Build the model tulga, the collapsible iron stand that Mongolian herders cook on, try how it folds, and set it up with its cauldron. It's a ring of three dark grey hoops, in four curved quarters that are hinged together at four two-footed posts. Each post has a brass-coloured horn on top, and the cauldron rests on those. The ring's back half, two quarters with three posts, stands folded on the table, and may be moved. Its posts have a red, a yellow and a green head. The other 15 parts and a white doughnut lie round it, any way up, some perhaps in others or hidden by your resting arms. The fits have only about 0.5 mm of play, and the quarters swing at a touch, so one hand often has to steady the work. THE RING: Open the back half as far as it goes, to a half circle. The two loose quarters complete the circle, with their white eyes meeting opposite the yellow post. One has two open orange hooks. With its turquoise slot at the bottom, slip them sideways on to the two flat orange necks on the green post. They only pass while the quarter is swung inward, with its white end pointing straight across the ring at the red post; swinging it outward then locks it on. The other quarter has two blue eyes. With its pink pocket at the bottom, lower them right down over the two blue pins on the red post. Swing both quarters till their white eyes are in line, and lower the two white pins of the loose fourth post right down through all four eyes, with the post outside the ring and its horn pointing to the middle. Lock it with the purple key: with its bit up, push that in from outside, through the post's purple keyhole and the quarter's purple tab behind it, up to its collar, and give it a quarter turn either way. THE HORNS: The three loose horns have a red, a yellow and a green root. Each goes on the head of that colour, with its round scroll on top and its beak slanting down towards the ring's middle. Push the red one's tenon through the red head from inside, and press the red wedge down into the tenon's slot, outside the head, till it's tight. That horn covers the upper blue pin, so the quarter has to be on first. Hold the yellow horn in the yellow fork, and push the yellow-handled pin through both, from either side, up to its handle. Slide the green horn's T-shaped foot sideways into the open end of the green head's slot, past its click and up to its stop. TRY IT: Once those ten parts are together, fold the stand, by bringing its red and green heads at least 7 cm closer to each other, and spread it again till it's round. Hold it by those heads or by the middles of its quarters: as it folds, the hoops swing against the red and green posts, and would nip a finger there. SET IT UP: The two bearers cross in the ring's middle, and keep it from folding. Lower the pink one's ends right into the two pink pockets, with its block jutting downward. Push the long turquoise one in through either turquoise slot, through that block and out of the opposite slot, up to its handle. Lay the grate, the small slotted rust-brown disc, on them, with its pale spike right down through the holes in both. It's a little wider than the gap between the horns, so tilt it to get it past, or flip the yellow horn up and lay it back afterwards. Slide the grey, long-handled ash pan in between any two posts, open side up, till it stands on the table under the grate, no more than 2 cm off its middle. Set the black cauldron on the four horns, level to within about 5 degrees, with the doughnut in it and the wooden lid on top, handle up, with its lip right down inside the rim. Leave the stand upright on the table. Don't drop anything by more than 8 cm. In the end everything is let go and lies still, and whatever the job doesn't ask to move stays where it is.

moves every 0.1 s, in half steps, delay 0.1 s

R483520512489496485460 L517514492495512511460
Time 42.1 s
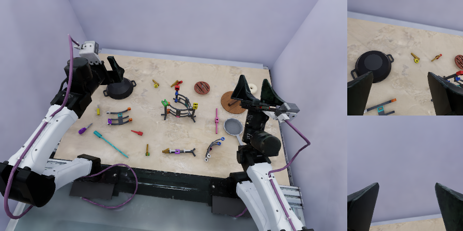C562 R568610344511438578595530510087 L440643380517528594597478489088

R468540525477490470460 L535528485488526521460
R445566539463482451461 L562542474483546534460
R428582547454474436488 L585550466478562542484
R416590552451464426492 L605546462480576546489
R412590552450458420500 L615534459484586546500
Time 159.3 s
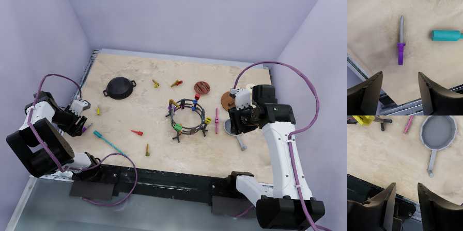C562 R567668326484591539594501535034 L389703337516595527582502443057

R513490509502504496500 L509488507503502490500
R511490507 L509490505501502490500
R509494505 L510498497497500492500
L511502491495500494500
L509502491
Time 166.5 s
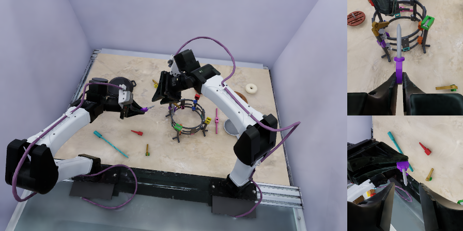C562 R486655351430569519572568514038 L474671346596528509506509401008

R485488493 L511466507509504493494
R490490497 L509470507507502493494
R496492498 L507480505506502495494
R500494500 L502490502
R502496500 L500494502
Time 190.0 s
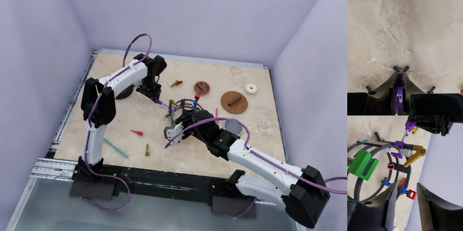C562 R513672343441551562482417552031 L480696374490599506546499589008

L508504497
L506504497
L506504497
L506504497
L504504498
L504504500
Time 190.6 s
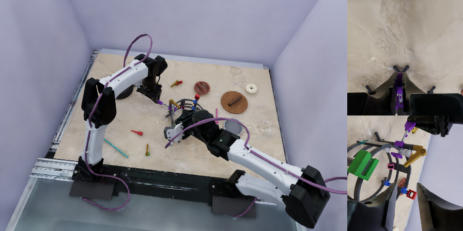C562 R513672343441551562482417552031 L481696373490599506546500589008

hold
hold
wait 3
L504502498498500500494
L510502495498502498494
L515502493
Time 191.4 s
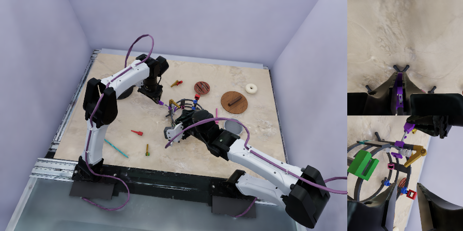C562 R513672343441552562482417552031 L482696373489599505546500589008

L521504490
L525504490
L527504487
L525502488
L525502488
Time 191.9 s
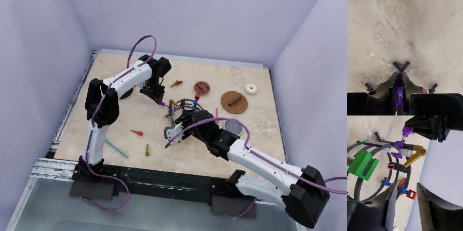C562 R513672343441552562482417552031 L485696372489599505547500588008

L523502488
L523502488
L517504490
L517502490
L519502490
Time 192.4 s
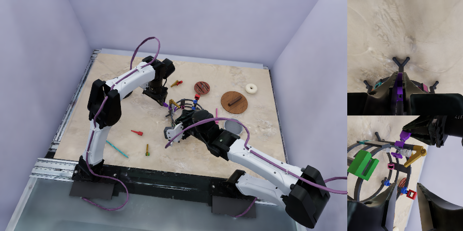C562 R513672343441552562482417552031 L488696370489599505547500588008

L517502490
L513502493
L510502495
L506502497
L506502497
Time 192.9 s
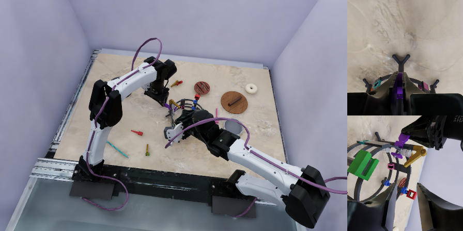C562 R513672343441552562482417552031 L490696369489599505546501589008

L506502497
L506502497
L506502497
L504502498
L504502498
L504502498
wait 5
L502502502513500493494
L500500504527500485494
L500500502538500480494
L503500506546500478494
L503498508548502479494
L503498510548502477494
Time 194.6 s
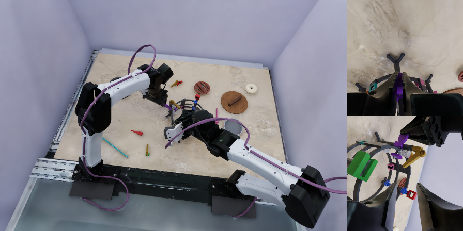C562 R513672343441552562482417552031 L490697369501597524543477587008

L503498512548502477494
L503496510550502477494
L503496510550502479494
L501496510550502479494
L501496510550502479494
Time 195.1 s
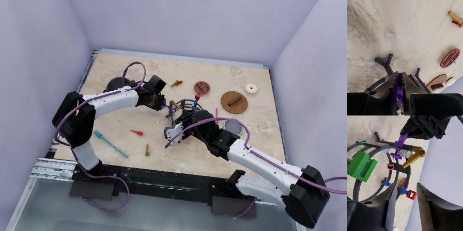C562 R513672343441552562482417552031 L491697370515585551537447576008

L501496508550502477494
L501496506550502479494
L501496506550502479494
L499494506550502481494
L499494506550502481494
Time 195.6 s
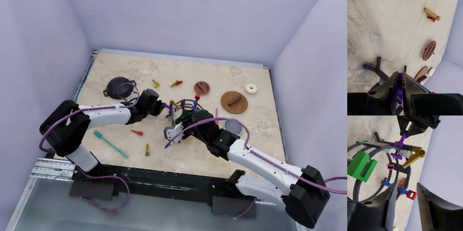C562 R513672343441552562482417552031 L491696370526563573525423558008

L497494506552502481494
L496494504553502483494
L496492504553502483494
L494492503553500483494
L492492501553500483494
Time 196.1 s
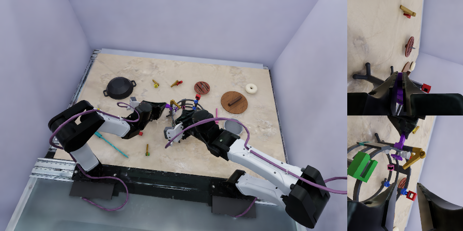C562 R513672343441552562482417552031 L492696371533535588511406533008

L488492499553498483494
L488492497537500492494
L488490497524500500494
L487492495513500507494
L486498497507498509494
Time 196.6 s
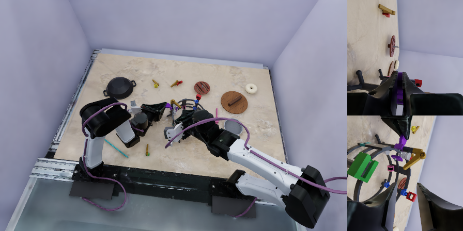C562 R513672343441552562482417552031 L493695372536513593501401514008

L486498497507498507494
L486498497505498508494
L488498497505498506494
L490500499
L492500501
